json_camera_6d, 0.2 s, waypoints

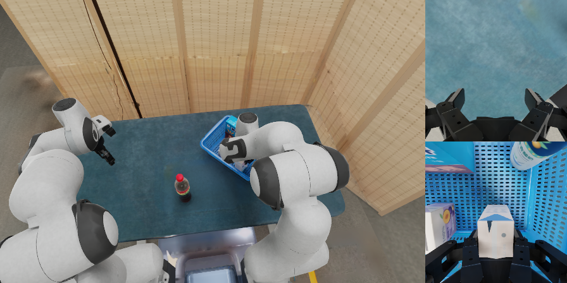R 146 90 1197, 3 56 83, 78 51 -37, 37. L -449 67 1007, 1 55 83, 78 52 -36, 85. Camera 1148, -1 -55 -83
{"right": {"position": [0.146, 0.090, 1.197], "rotation": [0.630, -0.655, 0.417, 0.776, 0.512, -0.369], "gripper": 0.037}, "left": {"position": [-0.449, 0.067, 1.007], "rotation": [0.628, -0.652, 0.424, 0.778, 0.518, -0.356], "gripper": 0.085}}

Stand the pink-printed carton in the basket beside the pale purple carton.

{"right": {"position": [0.140, 0.084, 1.203], "rotation": [0.627, -0.653, 0.425, 0.779, 0.516, -0.356], "gripper": 0.000}, "left": {"position": [-0.449, 0.067, 1.007], "rotation": [0.628, -0.653, 0.423, 0.778, 0.518, -0.356], "gripper": 0.085}}
